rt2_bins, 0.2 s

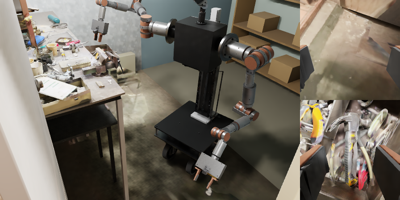R 335 -767 27, 35 1 -94, 2 -100 0, 42. L 657 459 -385, 74 1 -68, 1 -100 0, 72. Base. Head -40 35. Camera 1553 878 788, -62 -55 -56, -67 75 0

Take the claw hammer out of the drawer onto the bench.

0 129 126 124 125 135 128 104 128 128 128 128 128 128 1 128 128 128 128 128
